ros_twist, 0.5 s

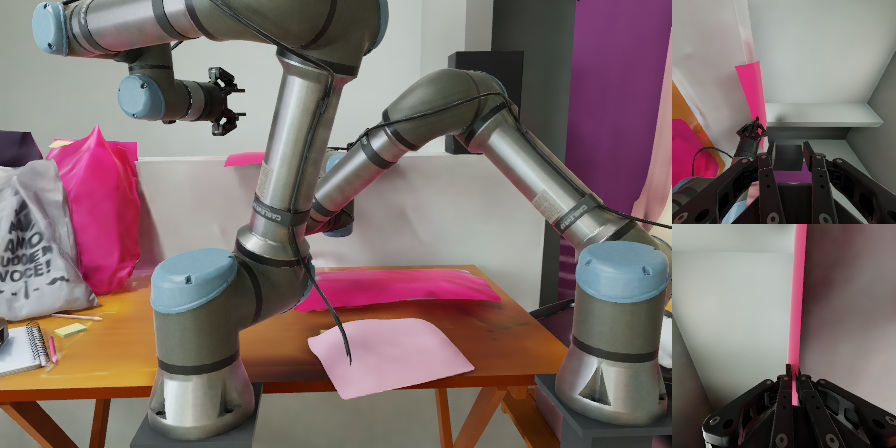R 766 144 329, 97 24 2, 3 -5 -100, 7. L 498 297 470, 91 -42 0, 0 0 100, 46. Camera -734 139 447, 98 -4 -20, -4 -100 -1

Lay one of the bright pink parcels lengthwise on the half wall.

right_twist: {linear: {x: 0.000, y: 0.000, z: 0.000}, angular: {x: 0.01, y: -0.01, z: 0.00}}
right_gripper: {position: 0.061}
left_twist: {linear: {x: 0.000, y: 0.000, z: 0.000}, angular: {x: 0.00, y: 0.00, z: -0.01}}
left_gripper: {position: 0.045}
